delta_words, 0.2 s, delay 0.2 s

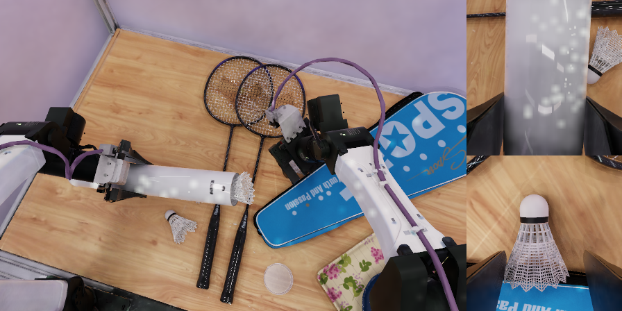R 159 703 264, -29 90 32, 74 -1 68, 74. L -192 627 195, 88 47 -6, -14 14 -98, 64. Camera 745, 0 93 37, 100 0 0

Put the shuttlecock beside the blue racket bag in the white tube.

R left 3 down 15 near 6 tipnear 2 L right 0 tipaway 0 close 7
